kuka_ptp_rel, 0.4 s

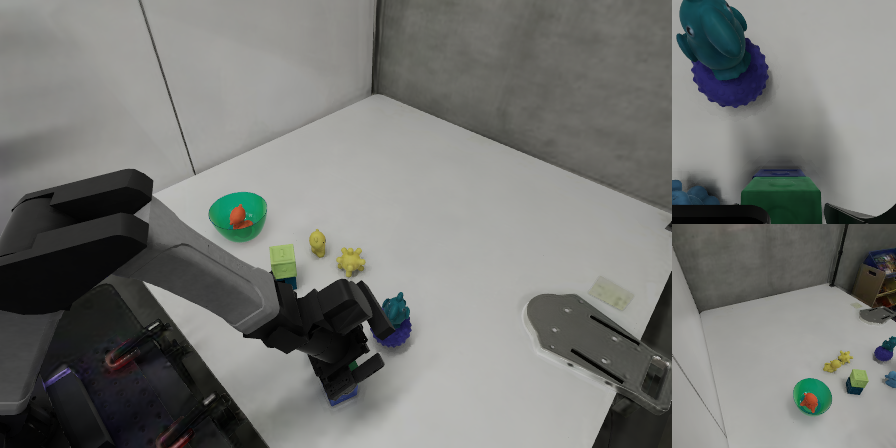R joints -29 126 68 -1 -4 -6, 390 -209 79, 48 -19 -86, -37 -93 0, 74. Camera 172 -414 721, 52 51 -69, 70 -71 0

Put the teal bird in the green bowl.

PTP_REL {A1 0.08, A2 -6.27, A3 -0.95, A4 -2.78, A5 -0.06, A6 0.00}
GRIP(74.0)
